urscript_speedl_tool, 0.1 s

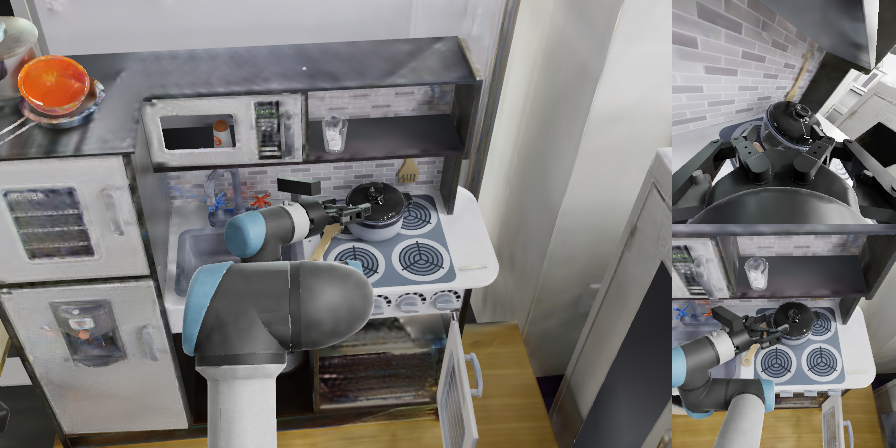R 40 1029 1098, 67 35 65, 74 -37 -56, 85. Camera 1354, 1 70 71, 100 -1 0

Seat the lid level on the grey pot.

speedl(in_tool([-0.030, 0.033, -0.012, 0.06, 0.03, 0.37]), a=5)
rq_move(0)
